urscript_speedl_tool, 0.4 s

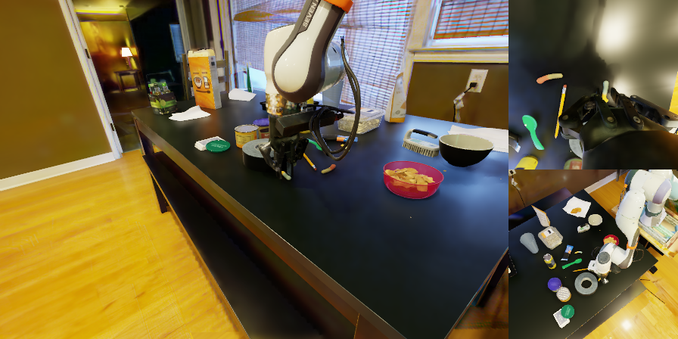R 63 317 594, 0 100 0, -91 0 -40, 31. Camera 330, -3 45 89, 100 7 0

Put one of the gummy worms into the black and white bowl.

speedl(in_tool([-0.001, 0.000, 0.000, -0.01, 0.01, 0.00]), a=5)
rq_move(255)
